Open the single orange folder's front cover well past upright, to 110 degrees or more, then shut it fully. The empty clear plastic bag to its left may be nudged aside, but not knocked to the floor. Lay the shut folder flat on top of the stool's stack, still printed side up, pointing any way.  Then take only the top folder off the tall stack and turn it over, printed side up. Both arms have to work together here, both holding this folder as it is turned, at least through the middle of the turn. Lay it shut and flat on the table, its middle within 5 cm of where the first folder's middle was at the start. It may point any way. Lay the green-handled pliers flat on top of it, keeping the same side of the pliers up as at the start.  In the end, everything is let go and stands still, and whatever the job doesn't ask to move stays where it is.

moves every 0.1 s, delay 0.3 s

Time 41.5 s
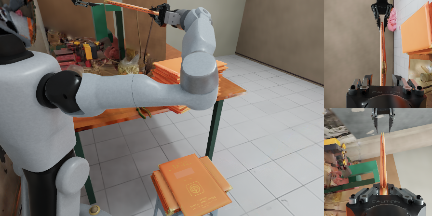C532 R486532505437495578519402509016e524559360 L431521514589520540481598492047e306493415

R500497499
R500498499
hold
hold
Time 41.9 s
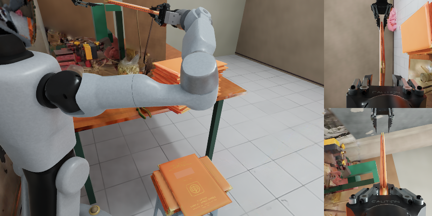C532 R486531504437495578519402509016e524559360 L431521514589520540481598492047e306493415

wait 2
L511502506
L520505511
L521505512500501500500
L514502509
L511501507
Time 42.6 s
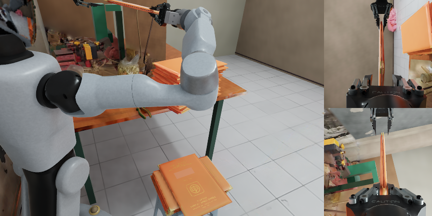C532 R486531504437494578519402508016e524559359 L433522515590520540481598492047e308492417

L511501505
L510501505
L507500504
L506500504e501501507
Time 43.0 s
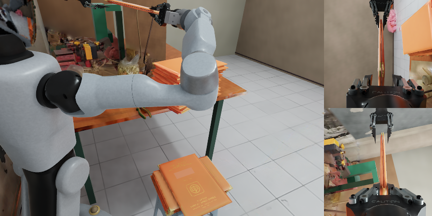C532 R486531504437494578519402508016e524559359 L440523518590520539481598492047e313491423

L505500504e501501507
L505501503
L505501504
L505500503
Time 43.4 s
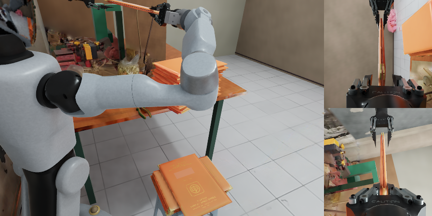C532 R486531504437494578519402508016e524559359 L443524520590520539481598492047e316491425

L502499502500500500460
L500499501500500500460
L500500501500500500465
L500500500500500500485
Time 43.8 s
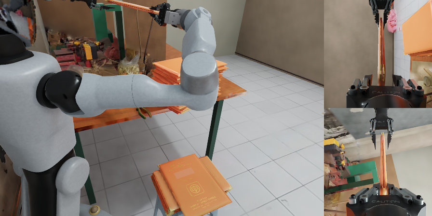C532 R486531504437494578519402508016e524559359 L445524521590520539481598492035e317491427

L500500500500500500486
L500500500500500500486
hold
hold
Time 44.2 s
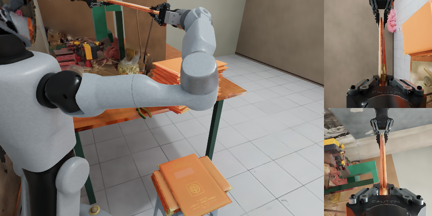C532 R486531504437494578519402508016e524560358 L445524521590520538481598492016e316491426

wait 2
R497506488498498504490 L498501485497503504490
R495513475496496508490 L495503470493507507490
R497511479497497507490 L497501474495506506490
R497513480496497508490 L497503475494506506490
R496516474495496510490 L496503467491508508490e485506502
R497514477496497509490 L497502470493508507490e484507506
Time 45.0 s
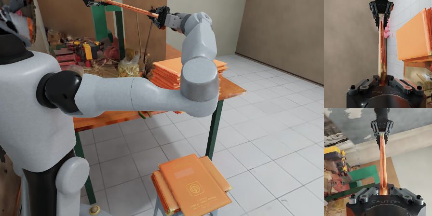C532 R484534497435492575526404512016e523563354 L444525513590529531474596487016e314491424

R497515478495497509490 L497502471492507506490
R496519474493496511490 L497505467489507508490
R498515480494497508490 L498502473492506506490
R498515480494497509490 L498501474491506506490e493506512
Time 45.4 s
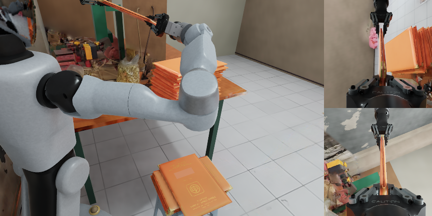C532 R481539488432488572536409519016e522567347 L442526503590540520464591481016e310493425

R496519475492496511490 L498503468487507507490e494506516
R498516483494498508490 L499503476491506505490
R497516484494497508490 L499503478490505505490
R495521477491495512490 L498504471485505507490
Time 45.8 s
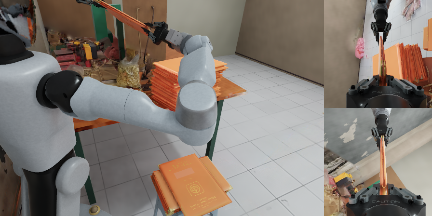C532 R478545477429484568548418531016e519572338 L441528489585552503452582469016e309494428

R494524474489495513490 L499505469483505507490
R493524476489495513490 L499505472483505507490
R492524478489494513490 L499506475482504506490
R492524480489494513490 L500506476481503505490
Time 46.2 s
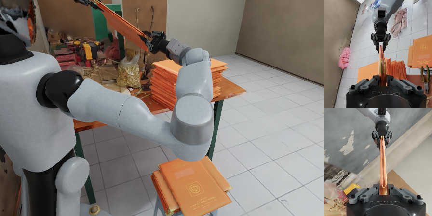C532 R476551469427480566556428540016e516575332 L440529481581557490444572459016e310494432

R492523482488494512490 L500506479481501505490
R491522483488494511490 L500506481481501505490
R491521484488494511490 L499506484481500503490
R489522485487494511490 L499507486481499503490
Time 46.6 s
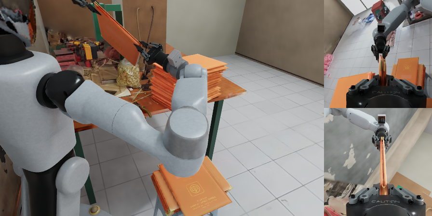C532 R472558459426475562564446555016e512578325 L440532471575559471436554445016e313495437

R488522487487493511490 L498508489480498503490
R488521489487493511490 L498508492480497503490
R487521491487493511490 L497509495480496502490
R487520491487493510490 L497509497481496502490e489514518
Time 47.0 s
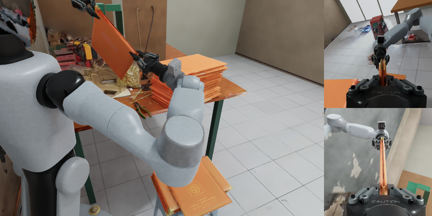C532 R468565453425473560566467568016e509579320 L439535466572554457435533432016e314497443

R486520493486493510490 L496511500481495502490e487516519
R486519495486493510490 L495510501481494501490
R484519496486492509490 L494511504481493501490
R484519498485492509490 L493513507481493501490
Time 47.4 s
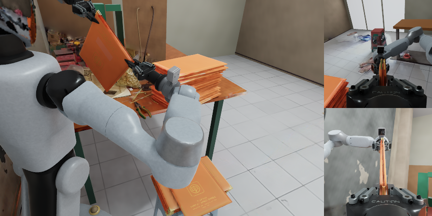C532 R463573449423471557562492578016e508578319 L438540465574542447439507421016e311502450

R483518500485492508490 L492514510481492501490
R482518501485492508490 L491515512481492501490
R482517503485492508490 L490516514482492501490e483518510
R481517504485492508490 L489517515482491502490e482519509
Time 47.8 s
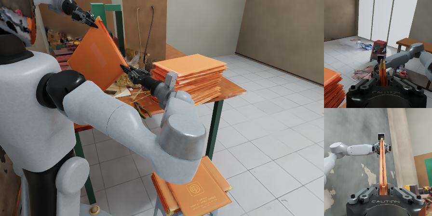C532 R457578449421472555553516583016e510577322 L435546469579530446448484416016e306508455

R480516505485492507490 L487517517482491502490
R479516506484492507490 L485518519482491502490
R479515508484492506490 L484519521482490501490
R479515509485492506490 L483520522483490501490
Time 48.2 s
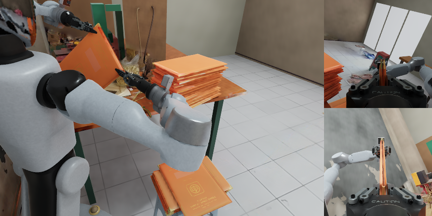C532 R452583451420473553543536583016e513575326 L431552475584520449458464417016e301513458

R486511505491494503490 L490513513490494501490
R486510506491494503490 L489513513490494501490
R482511509487493504490 L485516519487492502490
R483511506489494503490 L486515515489494502490
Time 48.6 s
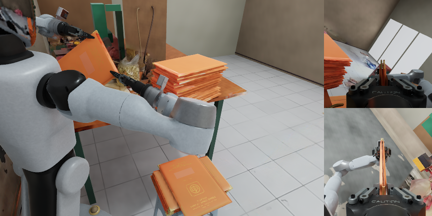C532 R445588455417476551531555577016e517572335 L425559483589512457470445422016e295519459

R485510507490494502490 L487514515490495501490
R482510510488493503490 L484517520488493501490
R482510509489494502490 L484516518489493501490
R483509509490494502490 L484515517489494502490
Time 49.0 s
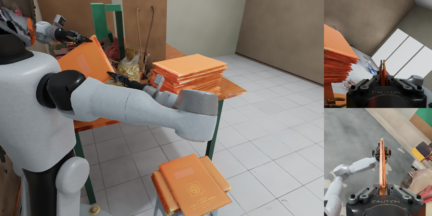C532 R440590459415478548523567570016e521570343 L420565490593508464478433429016e291523459

R481509512489493502490 L481518520488493502490
R482510512489493502490 L482518520489494501490
R482509512489493502490 L481518520489494501490e501501502
R481508512489493502490 L481517520489494502490e503498502
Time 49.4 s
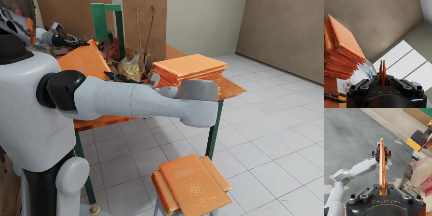C532 R434593465413482545515578560016e523568353 L413571498596505472486422439016e288527459

R482506511490494501490 L482515519490495502490
R487504506493495501490 L488510513493496501490
R488505504495495500490 L489509511494497500490
R489504504495496500490 L490508510495497500490e504498503
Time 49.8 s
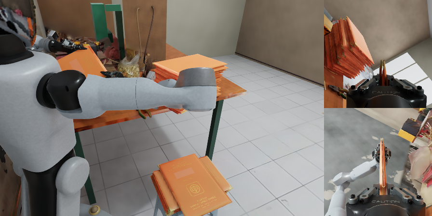C532 R429596471410486541508587548016e525566366 L405579506598503479493413451016e287528460

R489504503495496500490 L491507509495497500490e506496503
R491503502496496501490 L493505508496498501490
R492503501497497500490 L494504507497498501490
R493502500498497500490 L496504505
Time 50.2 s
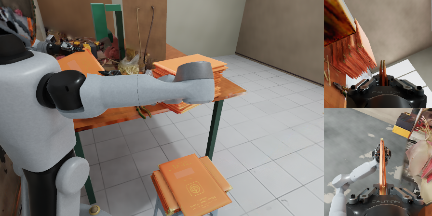C532 R425597475409488539506591541016e525564373 L401582510599502483495409459016e287529461

R494502499498497500490 L496504505498499500490
R493502499498497500490 L496504505497499500490
R493502499498497500490 L496503504
R494502499498498500490 L496503504498499500490
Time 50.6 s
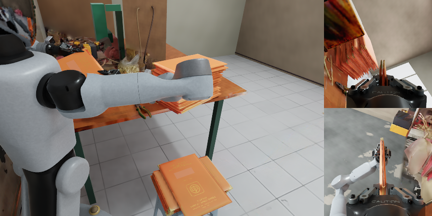C532 R423597478408489537504592538016e525564377 L399584513599502485496408462016e288529461

R495501498 L497502503
R496501497 L498501501
R496501496
R497501496 Le503496500
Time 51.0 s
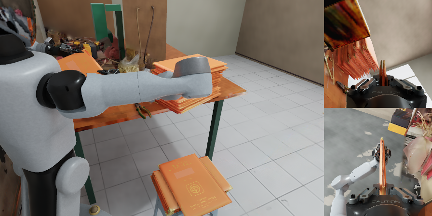C532 R422598479407490537504593536016e525563379 L397585514599502486497407464016e288529462

R497501496 Le503496500
R497501496
R498501497
R498501497
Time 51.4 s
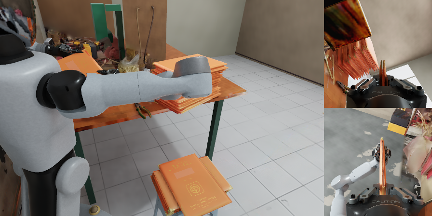C532 R422598479407490536504593536016e525563379 L397585514599502486497407465016e289529462

R498500497
R498500497 L500500501500499500532
R498501497 L500500501500499500532
L500499500500500500526
R502499502 L500499499500500500508
R502499502
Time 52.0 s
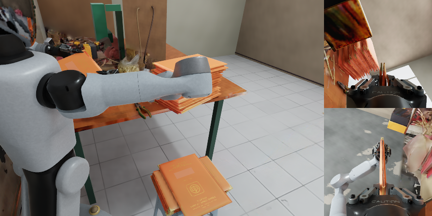C532 R421598478407491535504593536016e525563379 L397586515599502487497406465029e289529462

R502499502
R501500501
R501500501
R505502496498502501490 L486499502
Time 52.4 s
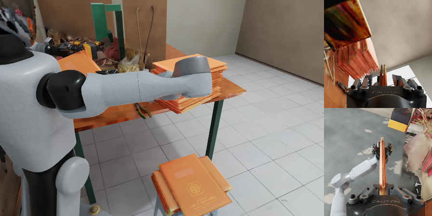C532 R421598477407490535504593535016e525563379 L397585514599502487497407465046e289529462

R509504490496505502490 L471498504
R509506487495505502490 L464497507
R510508483495506502490 L468488508502499504500
R513511480494508502490 L472479508504499507500
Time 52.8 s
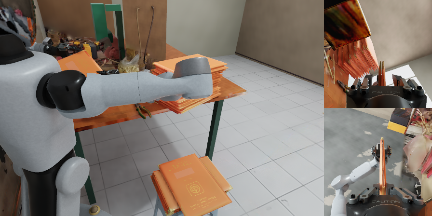C532 R423598477408490538504594534016e525564376 L394585514599502486497407465046e287528460

R515513478493509503490 L474472508506498507500
R508508484495505502490 L483484505503499504500
R509512484496505502490 L489484504503499505500e510480490
R513518479495507502490 L489479504504499507500e515472487
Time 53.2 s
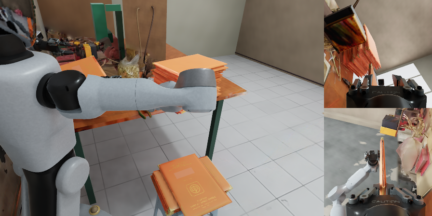C532 R429603469414491550504597524016e524567360 L380578517599510488505408460046e284525453

R517523477493508503490 L489470506506498508500
R515523477494507503490 L492485504503499505500
R514524478494506502490 L497496502
R514525479494506502490
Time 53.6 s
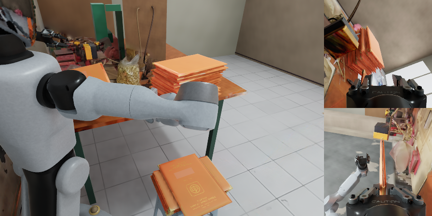C532 R435610462419492559503598517016e521570346 L375569519598519490513411455046e286518448

R513526479495506502490 Le507494501
R513527480496506502490 Le508493502
R514528481495506502490
R513530484495505501490
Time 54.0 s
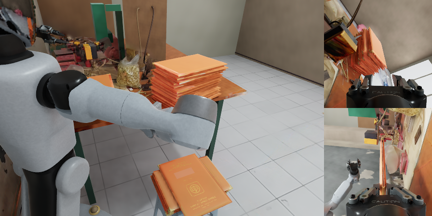C532 R441618454425494565501599511016e518571335 L375568519597520490514412454046e287515446

R511533485496504501490
R509534486497503501490
R505537490497501501490
R502538494
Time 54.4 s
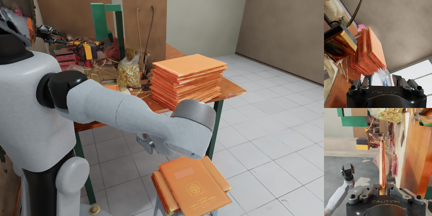C532 R446629448431496572499600505016e516571331 L375568519597520490514412455046e289514446

R500529495498500500490
R499525495
R498523498
R497516498499499500514
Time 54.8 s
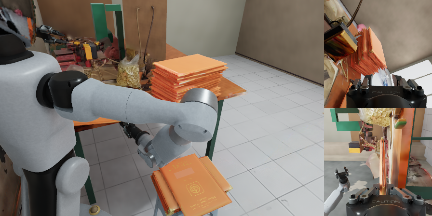C532 R449643445433496574498600503016e521571344 L375568519597520490514412455046e289514446

R497506497499499500514
R498501498500499500511
R499502499
R499503499
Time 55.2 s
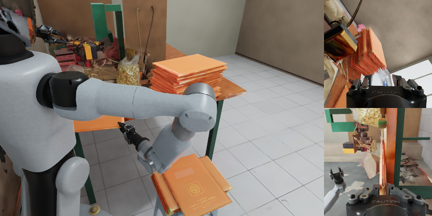C532 R449649444433497574498600502021e524573355 L375568519597520490514412455046e289514446

R498502499
R498502499
R509501489
R519501479
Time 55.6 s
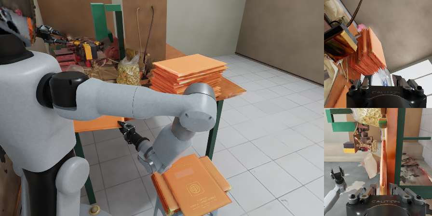C532 R449649444433497574498600502028e524573354 L375568519597520490514412455046e289514446

R523490480500501499507
R517479486500501499507
R513474493501502500505
R506476499502501500511
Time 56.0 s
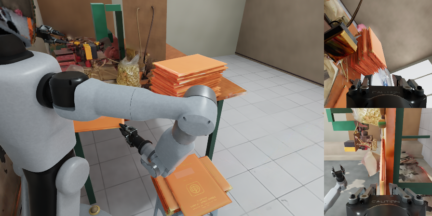C532 R452649438432497573498600502029e522572347 L375568519597520490514412455046e289514446

R502480502502500500510
R500482502501500500507e486502477
R500486501e488501481
R500488501
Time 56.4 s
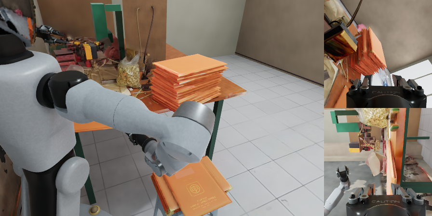C532 R456640435432497574498600502043e512571326 L375568519597520490514412455046e289514446

R500491501
R500493500
R500493500
R500493500e499495498
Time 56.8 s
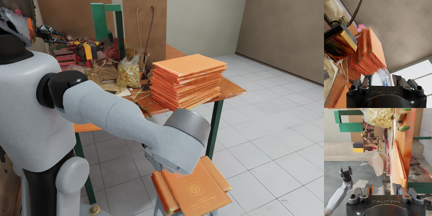C532 R456636435433497574498600502044e509571320 L375568519597520490514412455046e289514446

R500493500e500494499
R499496500
Le504497500
Le504497500
